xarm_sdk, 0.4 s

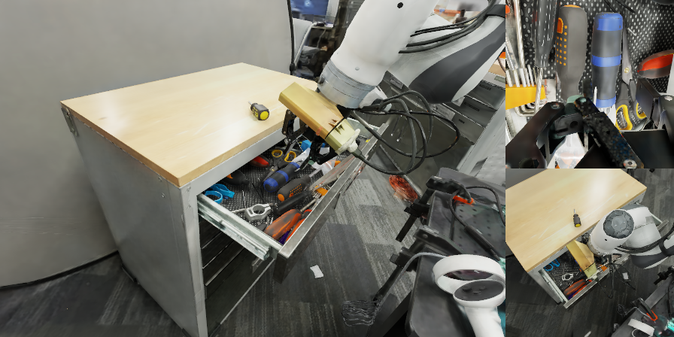R 494 174 -40, 33 -2 -94, 94 -1 33, 43. Camera 293 609 253, 48 -66 -58, -77 -63 7
arm.set_servo_cartesian([494.0, 173.7, -40.0, 160.7, 0.7, 89.2])
arm.set_gripper_position(431)

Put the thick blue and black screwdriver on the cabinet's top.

arm.set_servo_cartesian([502.4, 175.7, -49.7, 160.2, 0.0, 88.6])
